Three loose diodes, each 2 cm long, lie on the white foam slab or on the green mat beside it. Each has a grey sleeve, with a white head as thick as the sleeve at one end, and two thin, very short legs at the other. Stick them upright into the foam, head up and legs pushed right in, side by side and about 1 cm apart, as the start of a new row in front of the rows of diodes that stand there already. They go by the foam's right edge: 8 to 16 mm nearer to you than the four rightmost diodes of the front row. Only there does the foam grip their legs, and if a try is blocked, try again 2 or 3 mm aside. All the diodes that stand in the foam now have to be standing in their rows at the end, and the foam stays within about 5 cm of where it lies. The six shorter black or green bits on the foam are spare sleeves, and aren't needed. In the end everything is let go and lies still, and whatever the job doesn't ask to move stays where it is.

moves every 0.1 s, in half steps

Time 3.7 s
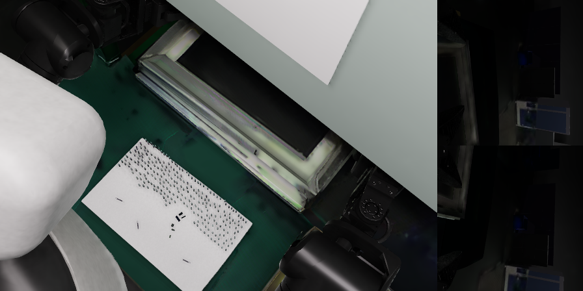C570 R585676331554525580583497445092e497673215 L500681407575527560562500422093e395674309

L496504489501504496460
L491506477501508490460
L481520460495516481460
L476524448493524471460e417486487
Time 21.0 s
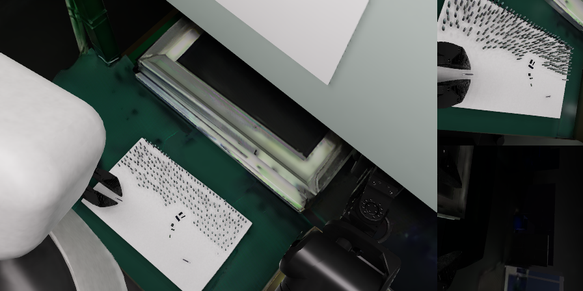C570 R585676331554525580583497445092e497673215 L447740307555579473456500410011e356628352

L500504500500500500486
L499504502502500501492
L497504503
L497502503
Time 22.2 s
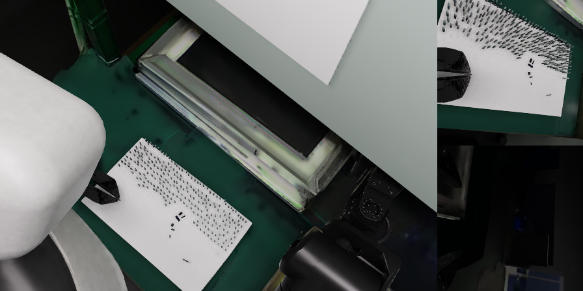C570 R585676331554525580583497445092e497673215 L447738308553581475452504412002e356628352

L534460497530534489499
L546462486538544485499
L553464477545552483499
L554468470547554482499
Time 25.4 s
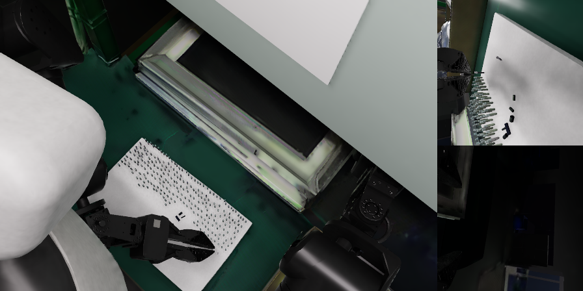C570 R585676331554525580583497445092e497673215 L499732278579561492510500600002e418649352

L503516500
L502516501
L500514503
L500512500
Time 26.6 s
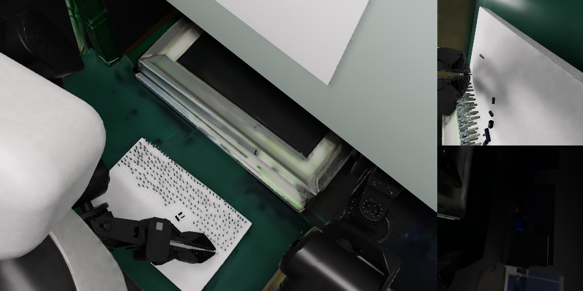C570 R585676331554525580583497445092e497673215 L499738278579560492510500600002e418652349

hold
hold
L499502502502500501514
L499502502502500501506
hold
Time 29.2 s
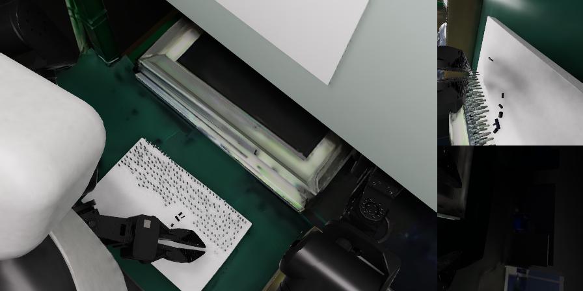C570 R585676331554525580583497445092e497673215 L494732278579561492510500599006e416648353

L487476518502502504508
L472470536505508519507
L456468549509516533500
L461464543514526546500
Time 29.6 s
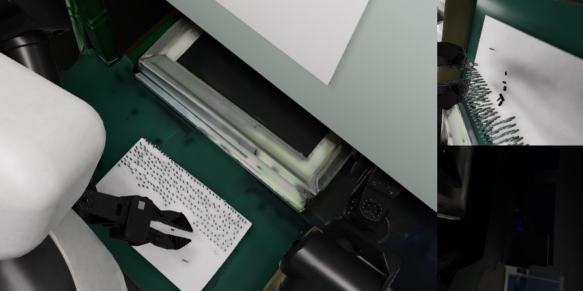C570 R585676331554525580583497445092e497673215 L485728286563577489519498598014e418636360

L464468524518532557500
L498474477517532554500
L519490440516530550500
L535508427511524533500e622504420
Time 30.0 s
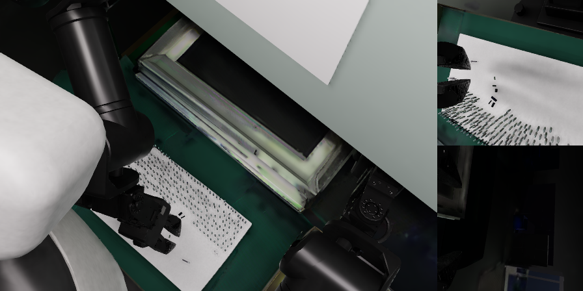C570 R585676331554525580583497445092e497673215 L481727281525596490540499592014e441621357

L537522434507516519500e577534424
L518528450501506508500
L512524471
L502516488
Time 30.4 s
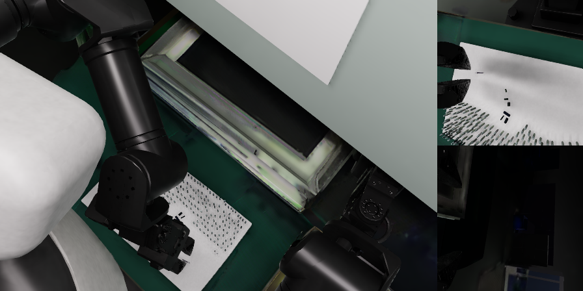C570 R585676331554525580583497445092e497673215 L485731273519598491544500590014e450626348

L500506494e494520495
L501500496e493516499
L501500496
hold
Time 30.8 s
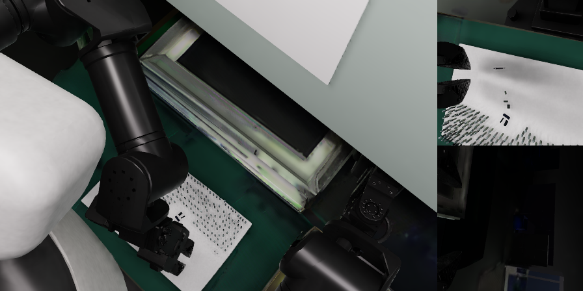C570 R585676331554525580583497445092e497673215 L485732273519598491545500589014e449628347

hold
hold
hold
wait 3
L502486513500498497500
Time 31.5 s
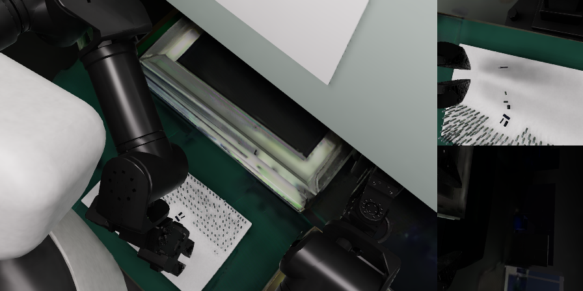C570 R585676331554525580583497445092e497673215 L485732273519598491544500590014e447628349

L502474525498498496500
L499464557491498482500
L496460580485498469500e369486594
L457480548479496456500e321522582
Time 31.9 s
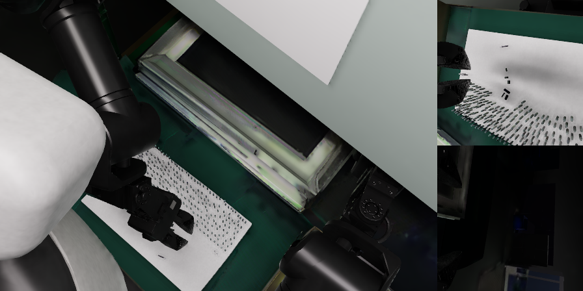C570 R585676331554525580583497445092e497673215 L487725285538591484543497590014e431626360

L436498498476494451500
L423510474478498476500
L436524462486498491500
L460530445492498485500
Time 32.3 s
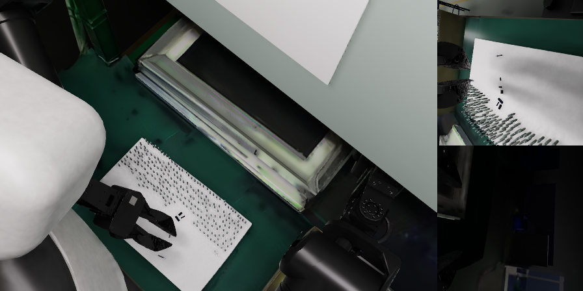C570 R585676331554525580583497445092e497673215 L479725282557579476541498591014e409632365

L456540450494500495500
L471538473
L493516489
L495506493
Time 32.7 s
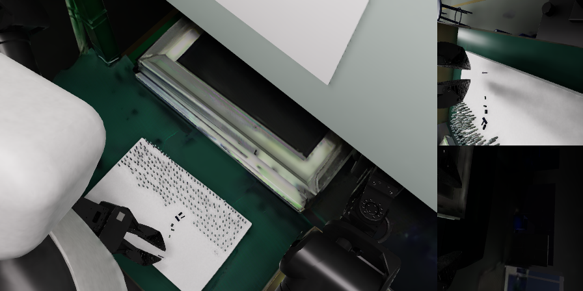C570 R585676331554525580583497445092e497673215 L473732276559577474541499591014e406639362

L500500494
L500500497
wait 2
L498512496
L500522494
L498516496499498502500
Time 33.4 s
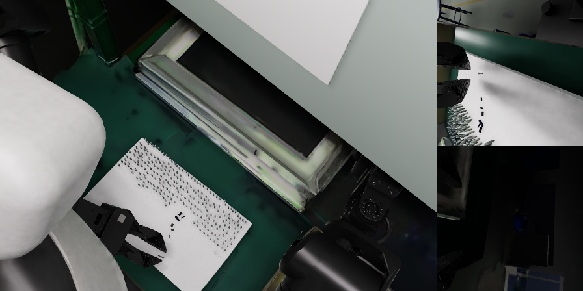C570 R585676331554525580583497445092e497673215 L473734275559577474541499591014e407640361

L497514497
L498516499
L500516500
L500514497
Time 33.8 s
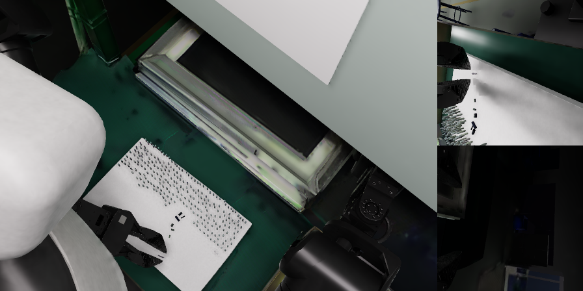C570 R585676331554525580583497445092e497673215 L473737275559577475540500592014e407642360

L500514497
L500512497
L498512499
L498506499500502500486
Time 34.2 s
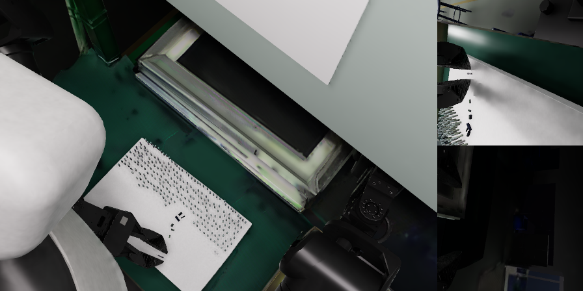C570 R585676331554525580583497445092e497673215 L473739275559577474540500592011e407643359

L498504499500502500486
L496504499500500500492
L496504502
L496504502
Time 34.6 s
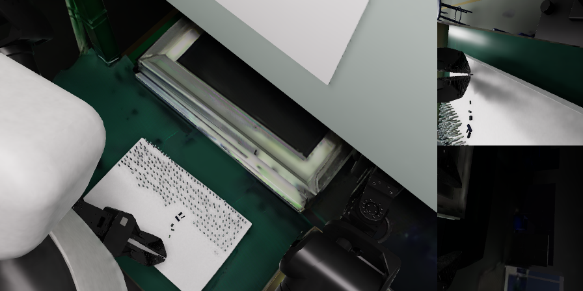C570 R585676331554525580583497445092e497673215 L473739275559576474540500592002e407643359

L496504502
L497504500
L497502500
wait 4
L493486505
L489470509
L473460529500484500499
L461454546500468497499
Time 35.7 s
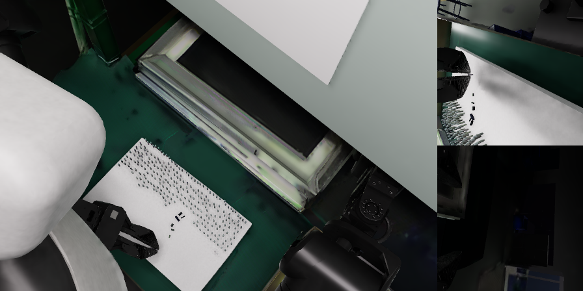C570 R585676331554525580583497445092e497673215 L468734280560577480533499594002e400640361

L435470558498450499499
L423480566497440500499
L415494564496440502499
L423500563498442499499
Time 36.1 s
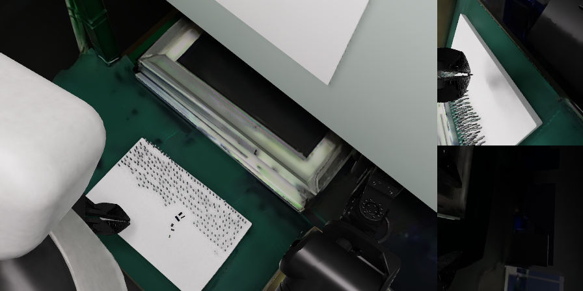C570 R585676331554525580583497445092e497673215 L453731294564577506491499600002e380639359

L435510552498454499499
L445516543497464500499e447502476
L469516531500480500499
L487516518501494498499
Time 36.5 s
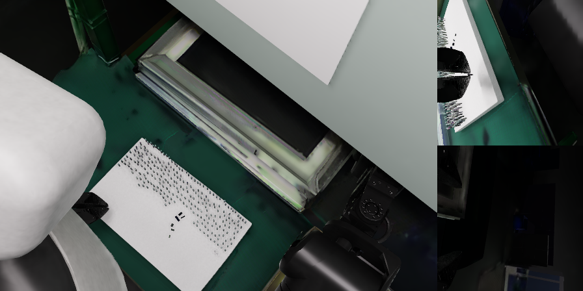C570 R585676331554525580583497445092e497673215 L442735301560578519471500596002e371640354

L504506511
L508498506
L510494503
L512492502
L510492503
L510494503
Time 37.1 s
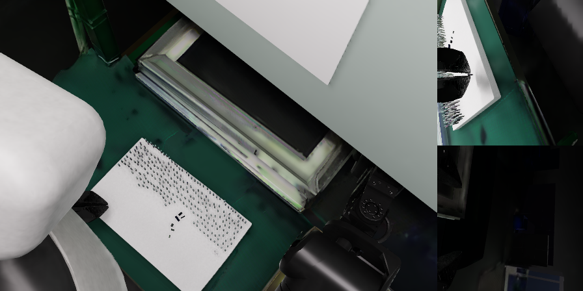C570 R585676331554525580583497445092e497673215 L442736302560577519471499596002e370640354

L509496502
L507496501
L506498500
L503498500
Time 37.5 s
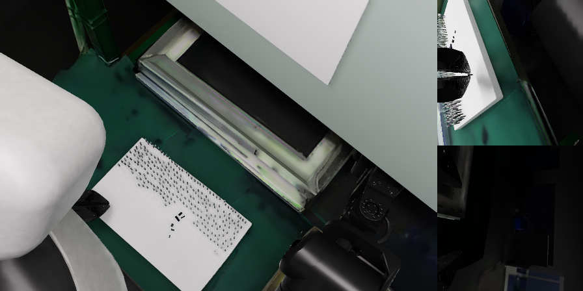C570 R585676331554525580583497445092e497673215 L443735303561577519471499596002e370640354

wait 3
L503506500
L503512500
L500514500
L497514500
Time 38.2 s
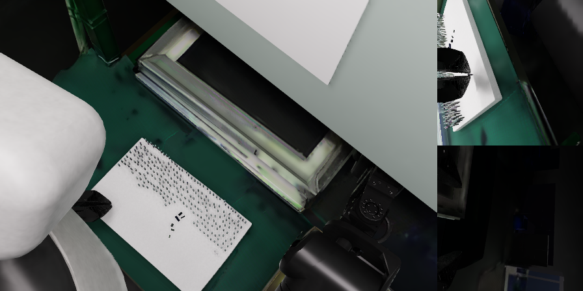C570 R585676331554525580583497445092e497673215 L444737303562576519471500596002e371641354

L497510500
L497508500
L498506499499500502514
L498504499499500502507
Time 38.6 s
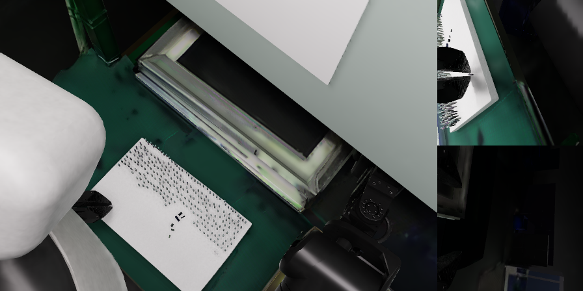C570 R585676331554525580583497445092e497673215 L443738303561577519471500596004e371641354

hold
hold
hold
hold
L498494499
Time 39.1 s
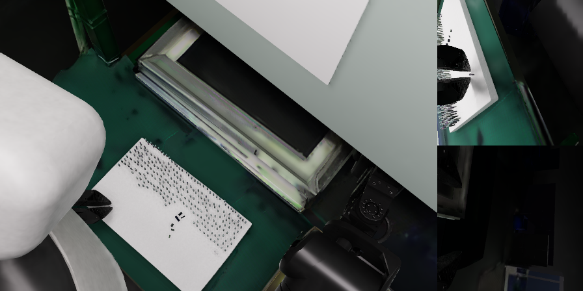C570 R585676331554525580583497445092e497673215 L443738303561577519471500596007e371641354

L500486500
L499474502500500500507
L497466503500500500507
L496478502500500500505
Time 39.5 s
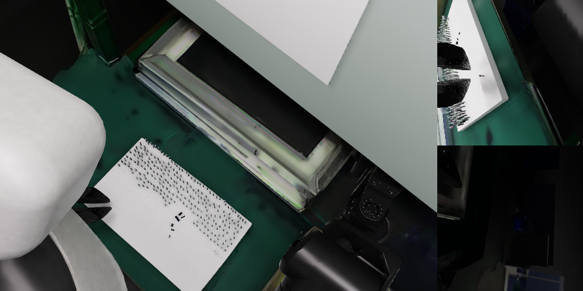C570 R585676331554525580583497445092e497673215 L444733302561577518471501596013e370638355

L497494503
L496502502
L496500502
L496500502
L496500502
hold
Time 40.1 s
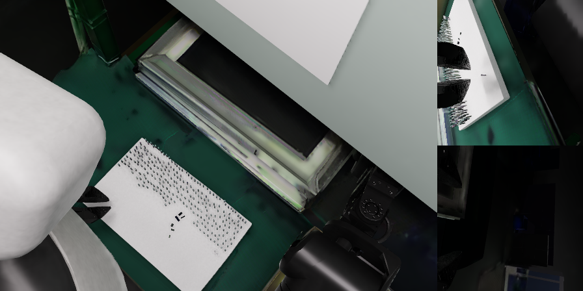C570 R585676331554525580583497445092e497673215 L444733302561577518471500596013e369638355

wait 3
L500490500499500504500
L500480500497500510500
L502474501492498525500
L502474501488498539500
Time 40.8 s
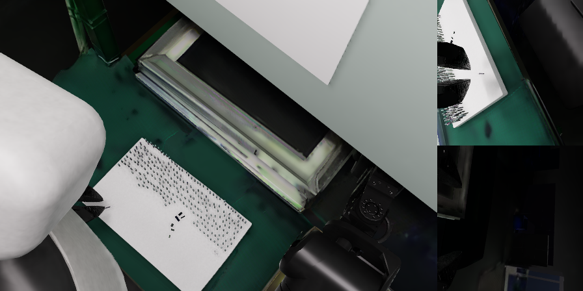C570 R585676331554525580583497445092e497673215 L440731302547587515470500595013e371634358

L517468501484500547500
L525474505485500545500
L530476505491502529500
L529480506489504535500
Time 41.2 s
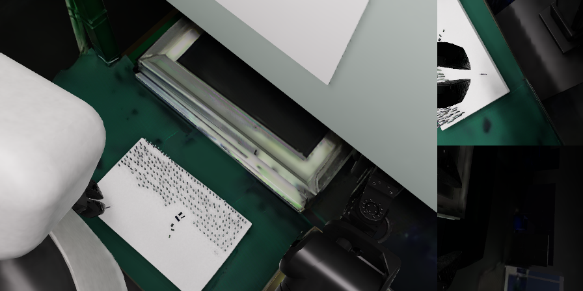C570 R585676331554525580583497445092e497673215 L440727301515599505470500595013e386631364

L510490503482502555500
L528488513484500560500
L529492512483500561500
L529502512484500557500
